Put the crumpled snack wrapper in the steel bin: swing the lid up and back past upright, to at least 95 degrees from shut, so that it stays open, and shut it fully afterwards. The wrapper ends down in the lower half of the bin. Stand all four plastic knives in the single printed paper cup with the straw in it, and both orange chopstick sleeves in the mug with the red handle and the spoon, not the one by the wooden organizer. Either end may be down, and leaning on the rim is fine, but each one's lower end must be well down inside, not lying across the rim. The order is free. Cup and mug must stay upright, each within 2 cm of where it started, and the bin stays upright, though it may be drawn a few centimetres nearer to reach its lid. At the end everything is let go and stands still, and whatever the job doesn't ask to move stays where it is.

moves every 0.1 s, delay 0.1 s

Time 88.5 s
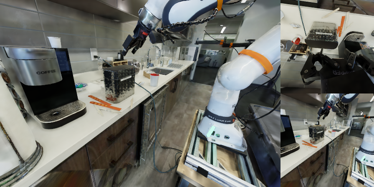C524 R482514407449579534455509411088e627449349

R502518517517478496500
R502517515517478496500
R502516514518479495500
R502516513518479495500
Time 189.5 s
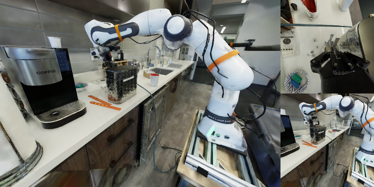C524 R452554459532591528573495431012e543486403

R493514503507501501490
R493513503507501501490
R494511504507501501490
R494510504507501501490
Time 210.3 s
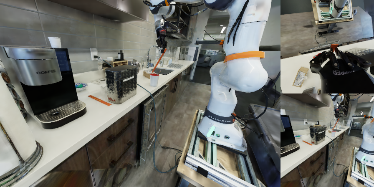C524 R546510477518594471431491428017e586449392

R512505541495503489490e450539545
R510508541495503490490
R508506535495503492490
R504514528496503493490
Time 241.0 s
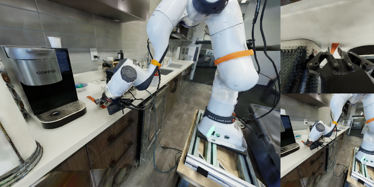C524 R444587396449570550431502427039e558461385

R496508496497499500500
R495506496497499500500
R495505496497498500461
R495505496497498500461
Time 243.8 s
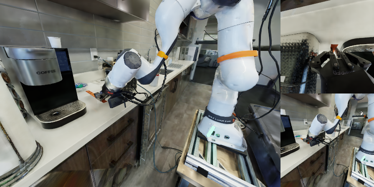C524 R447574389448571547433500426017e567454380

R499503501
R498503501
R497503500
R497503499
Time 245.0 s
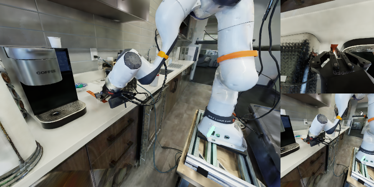C524 R447575389448571548432500426017e567454380

hold
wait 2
R502477502499500498490
R504453505497500496490
R506431507496500495490
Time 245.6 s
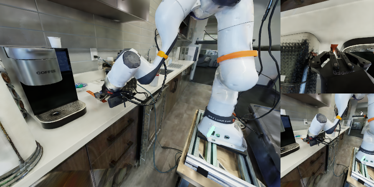C524 R446573390450572548432501427017e568454380

R508414508496499496490
R512410508497498497490
R515412508497498496490
R520419510497498496490
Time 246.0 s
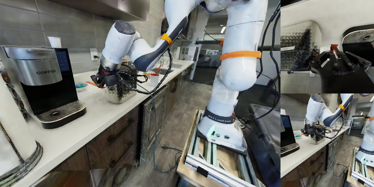C524 R446552392454577544431501428017e579449375

R523425514497498495490
R527432520497499494490
R529436524496500493490
R531441529495500492490
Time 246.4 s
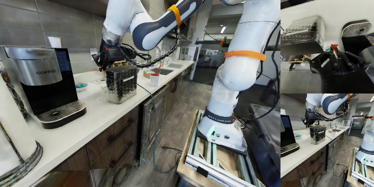C524 R450530396458582540432501427017e591445369

R532445531495500492490
R535450534494499491490
R538455535493499491490
R537463535493499492490
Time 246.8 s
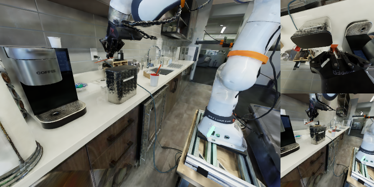C524 R459515406467587536432504427017e599444367

R536469534493500493490
R533475530494500493490
R533480529494500493490
R533482530494499493490
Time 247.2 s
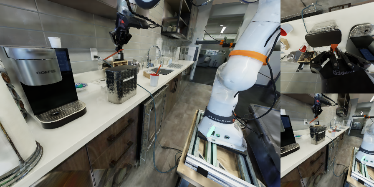C524 R469507417475592530432505427017e603444367

R534483532493499494490
R526486524495500496490
R526486525495500496490
R528486527494500495490
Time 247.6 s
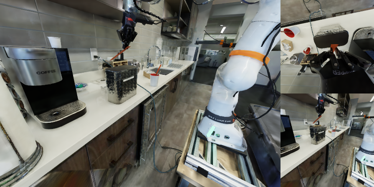C524 R478504426481595525432506427017e604444369

R532485532494500494490
R526487528495500496490
R525487529495501496490
R526488529494501495490
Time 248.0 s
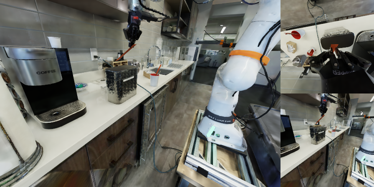C524 R486502434487597521433507426017e605444370

R529487533493501494490
R521489529494500496490
R521491531494500495490
R523493532494500494490
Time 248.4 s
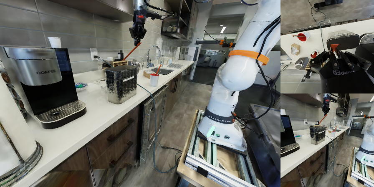C524 R495499442494599516433508426017e604444372

R527493536493501493490
R520493530494501495490
R520495531493501494490
R522496532493501493490
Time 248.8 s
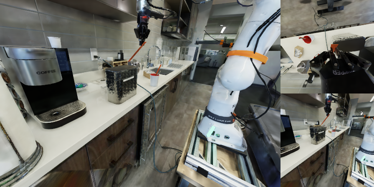C524 R503499450501599511433509426017e601444375

R526497537492501492490
R519497530494501494490
R520500532493501493490
R522501533492501492490
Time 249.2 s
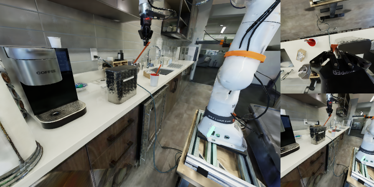C524 R511499458509599504434509425017e596445380

R526503537491501490490
R519501531493502493490
R519504533493502492490
R521505534492502491490
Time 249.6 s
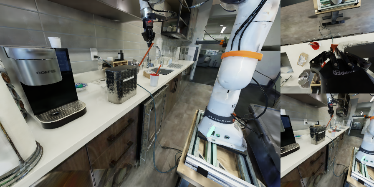C524 R519501466519598496435509425017e590447386

R525507537491501489490
R520505533494501491490
R521507535494501490490
R523507536493501489490
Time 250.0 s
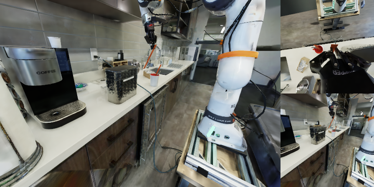C524 R526504474528595487435509424017e583451394

R528507540493501487490
R524505536495501489490
R523508538495501489490
R524511538495501488490
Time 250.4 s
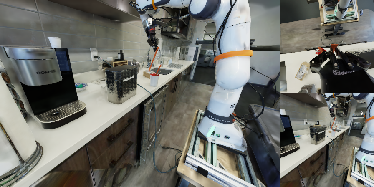C524 R533508481537590478436508424017e576457404

R522509535496501489490
R516516532498501491490
R509521528500501493490
R504524522502500495490
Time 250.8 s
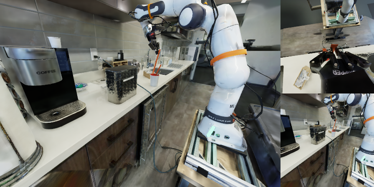C524 R538514489544585472436508423017e571465413

R502526518502500496490
R500528518503500498490
R500529518504500499490
R501528516504500499490
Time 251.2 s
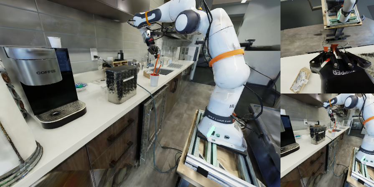C524 R538523492547583470437508423017e569470416

R502525514504501499490
R502516510504501499490
R502513510504501500490
R502511509504501500490
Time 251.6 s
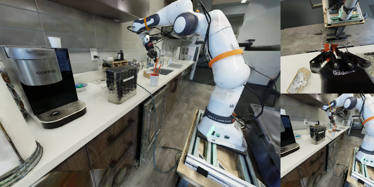C524 R537531494548583470437508422017e568472418

R501511509504502500490
R502508508504502500490
R501508508504502500490
R501508508504502500490
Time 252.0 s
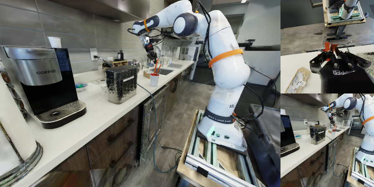C524 R537534495548583471438508422017e567472418

R500509508504502500490
R500510508504502500490
R500510508504502500490
R500506507504502500490
